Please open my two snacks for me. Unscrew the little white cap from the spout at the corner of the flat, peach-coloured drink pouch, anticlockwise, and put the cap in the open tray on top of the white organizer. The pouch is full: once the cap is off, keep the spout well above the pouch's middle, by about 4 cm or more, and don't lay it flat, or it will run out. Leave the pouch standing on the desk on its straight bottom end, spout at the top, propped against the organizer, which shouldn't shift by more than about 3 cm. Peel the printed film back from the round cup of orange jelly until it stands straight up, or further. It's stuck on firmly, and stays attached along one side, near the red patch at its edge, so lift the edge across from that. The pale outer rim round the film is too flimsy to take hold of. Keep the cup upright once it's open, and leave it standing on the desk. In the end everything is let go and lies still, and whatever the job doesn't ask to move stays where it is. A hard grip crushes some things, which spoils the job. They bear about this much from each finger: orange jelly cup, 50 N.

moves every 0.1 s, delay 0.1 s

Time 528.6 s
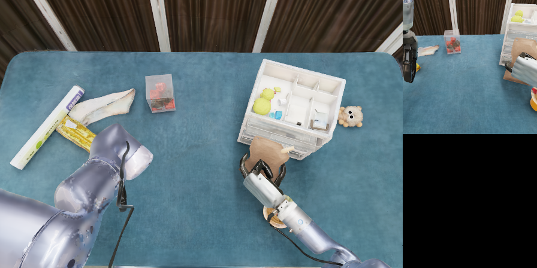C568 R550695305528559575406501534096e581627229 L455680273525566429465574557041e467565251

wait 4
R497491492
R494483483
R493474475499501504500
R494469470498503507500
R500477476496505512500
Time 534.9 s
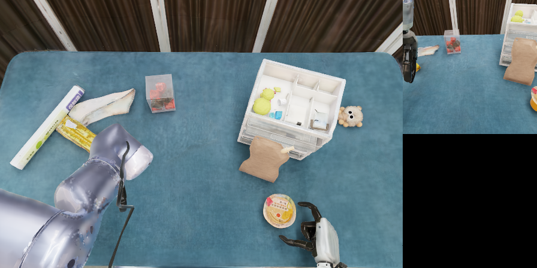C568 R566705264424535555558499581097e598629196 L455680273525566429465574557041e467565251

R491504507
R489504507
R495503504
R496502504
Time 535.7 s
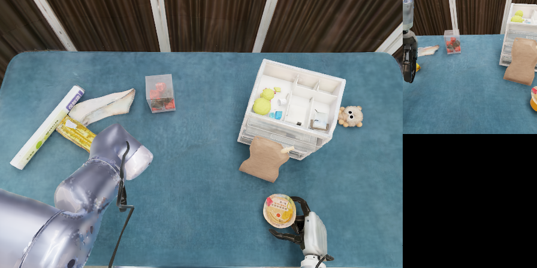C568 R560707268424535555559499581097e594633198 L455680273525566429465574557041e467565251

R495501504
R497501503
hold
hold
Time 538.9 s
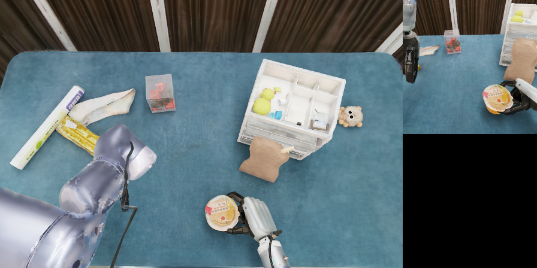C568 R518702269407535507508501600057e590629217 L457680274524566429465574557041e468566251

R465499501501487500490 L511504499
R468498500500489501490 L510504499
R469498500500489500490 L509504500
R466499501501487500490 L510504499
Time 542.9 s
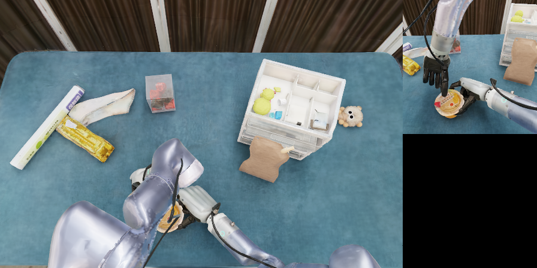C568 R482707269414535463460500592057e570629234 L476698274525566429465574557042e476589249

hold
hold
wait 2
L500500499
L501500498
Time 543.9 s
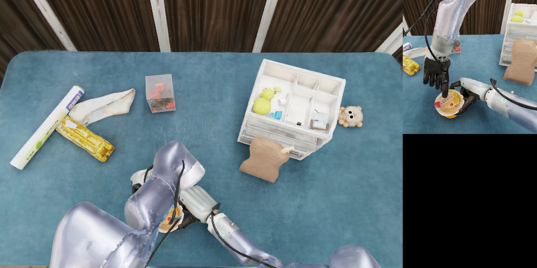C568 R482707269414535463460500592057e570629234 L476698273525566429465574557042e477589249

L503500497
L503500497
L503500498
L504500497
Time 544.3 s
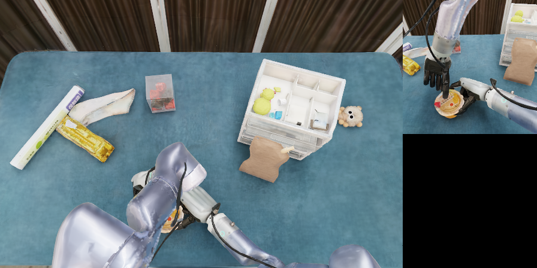C568 R482707269414535463460500592057e570629234 L476698272524566429465574557042e477589248

L500500500
hold
hold
hold
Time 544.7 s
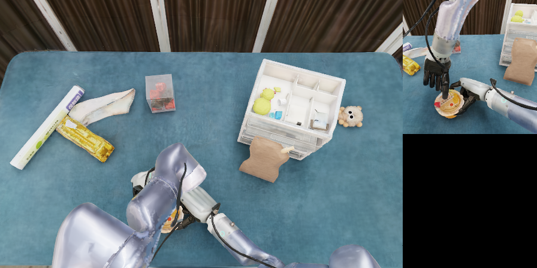C568 R482707269414535463460500592057e570629234 L476698272524566429465574557042e477589248

L502497501
L503494501
L502493500
L502493499
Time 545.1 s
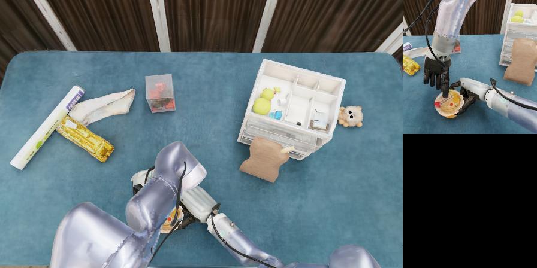C568 R482707269414535463460500592057e570629234 L477697272524566429465574557042e477588249

L502493499
L503493499
R502502500 L504493498
R502502500 L504492498
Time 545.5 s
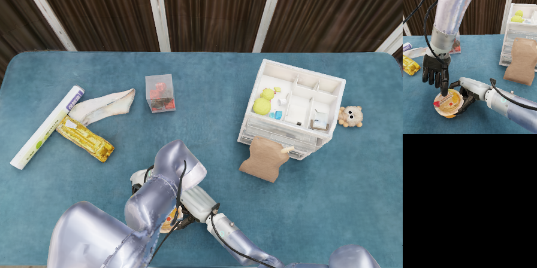C568 R481707269414535463460500592057e570629234 L476695272524567429465574558044e478585248

R502503500 L505492496
R502502500 L507493494
R502501501 L507493493
R501500502 L507491493
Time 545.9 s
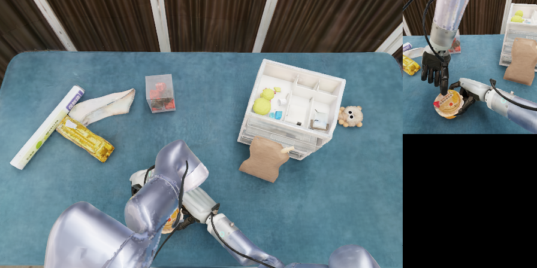C568 R481707269414535462460500592057e570629234 L477692271523567429464573558045e479582248

R501500502 L509489490
R501500502 L509488488
R501500502 L507488487
R501500502 L508488485
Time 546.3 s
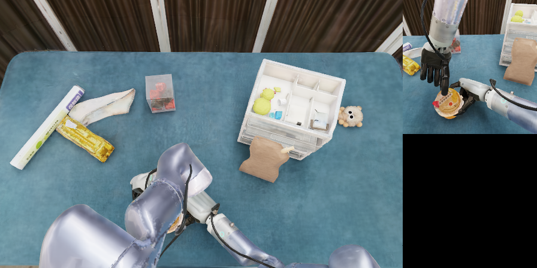C568 R481707269414535462460500592057e570629234 L478688268524567430464573558045e480576246

R501500502 L507490482
R501500502 L506492481
R501500502 L504494480
R501500502 L503497479
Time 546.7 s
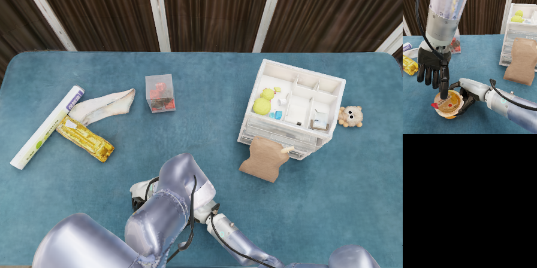C568 R481707269414535462460500592057e570629234 L479684262524567430465573558045e482570243

R501500502 L502499485
R501500502 L502500485
R501500502 L501501484
R502500502 L501502484
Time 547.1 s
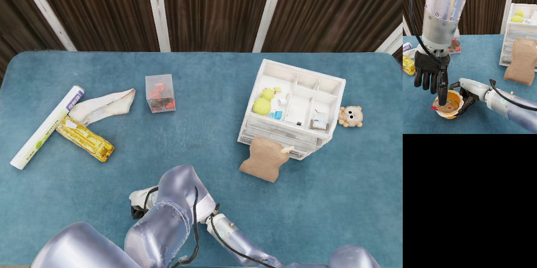C568 R481707269414535462460500591057e570629234 L479683258524567430465573559045e484567240

R502500502 L501502488
R501500502 L501502489
R501500502 L500503488
R501500502 L500504487
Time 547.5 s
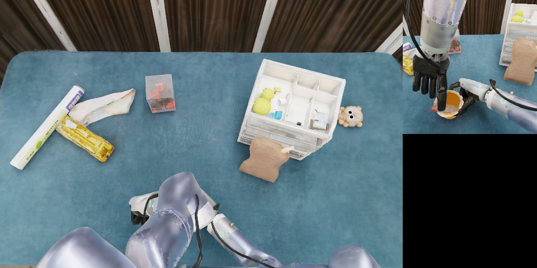C568 R481707268414535462460500591057e570629234 L479684255524567430465573559045e485566239

R501500502 L500504487
R501500502 L500504488
R501500502 L500503490
R501500502 L500502492
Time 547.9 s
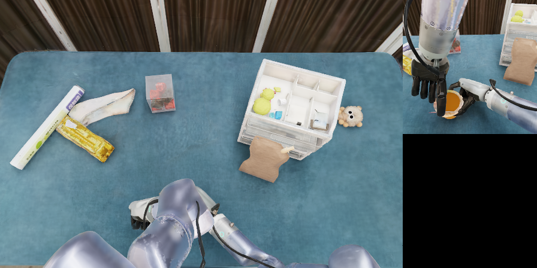C568 R481707268414535462460500591057e570629234 L479685253524567430465573559045e485565238

R501500502 L500501493
R501500502 L500501493
R501500502 L500501494
R501500502 L500501494
R501500502 L500501494
R501500502 L500501494
R501500502501500500540 L500489501
R501500502501500500540 L501476509
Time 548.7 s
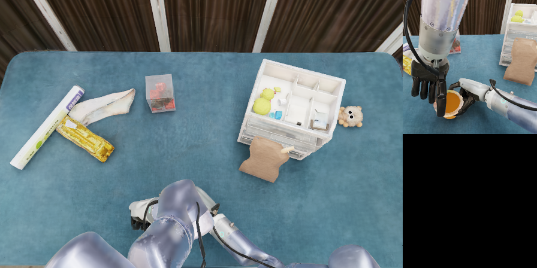C568 R481707269414535462460500592057e570629234 L479684253524567430465574558045e485565238

R501500501501500499540 L494472516
R499500497500499500519 L487475519
R499499498500499501510 L474484514
R500501498500499499505 L467492510
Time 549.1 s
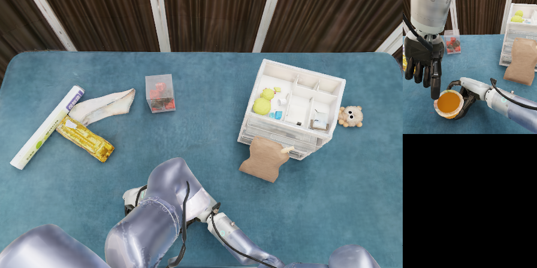C568 R482707269414535463460500592096e570629234 L476674258524566429466574557045e479559240

L464496507
L465497509
R511497506 L464497508
R522495511 L464497508
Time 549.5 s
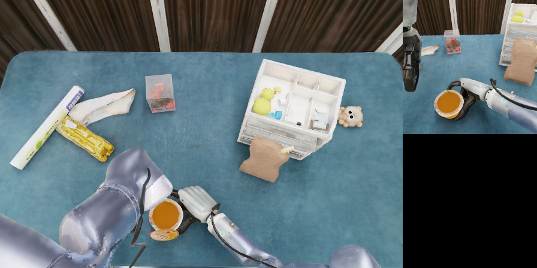C568 R482707269414535462460501592096e571628234 L462672261524566429465574557045e472555244

R529493512 L464497507
R527491508 L465497507
R517494504 L478498505
R512490500 L492499502
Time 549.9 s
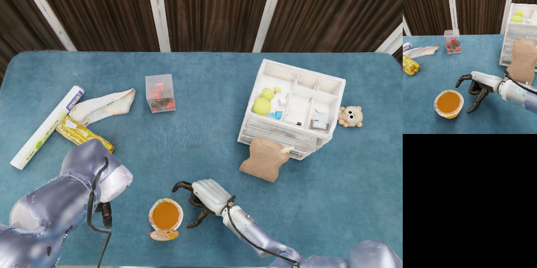C568 R492704273414535463460500592096e577623236 L449671264524566429465574557045e464553247

R510484496
R511484499
R507491500
R505493500
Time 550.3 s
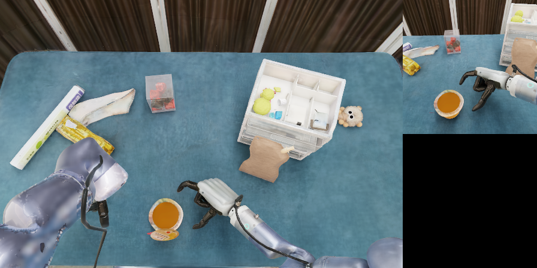C568 R495699272415536462459500591096e581618237 L448671264525566429465574557045e463553247

R504492499
R504491499
R504492499
R504493500
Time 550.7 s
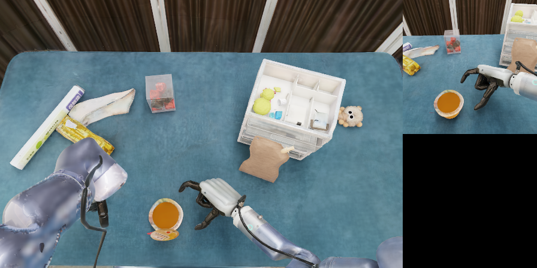C568 R497695272415536462459500591097e583615237 L448671264525566429465574557045e463553247

R504494500
R503493499
R503495499
R502497501
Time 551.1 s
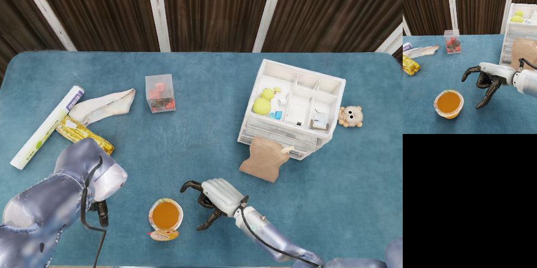C568 R498693271415536462459500591097e585613237 L448671264524566429465574557045e463553247

hold
hold
hold
hold
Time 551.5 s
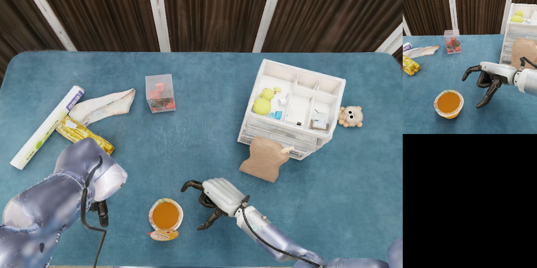C568 R498692271415536462460500591097e585613237 L448671264524566429465574557045e463553247

hold
hold
hold
hold
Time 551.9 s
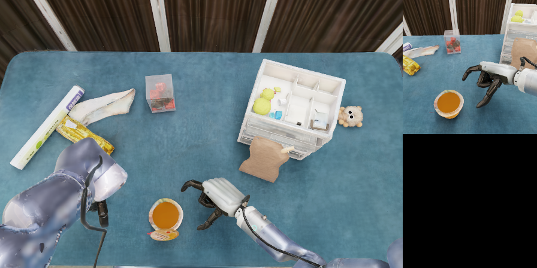C568 R498692271415536462460500592097e586613237 L448671264524566429465574557045e463553247

hold
hold
hold
hold
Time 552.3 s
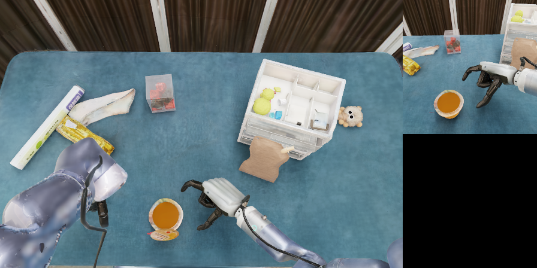C568 R498692271415536462460500592097e586613237 L448671264524566429465574557045e463553247

hold
hold
hold
hold
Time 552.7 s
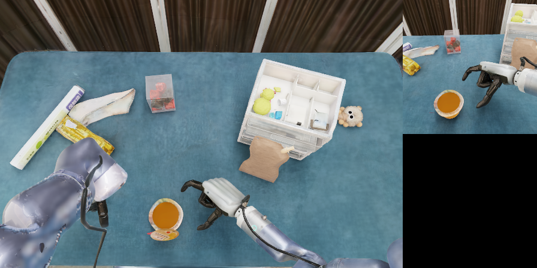C568 R498692271415536462460500592097e586613237 L448671264524566429465574557045e463553247

done
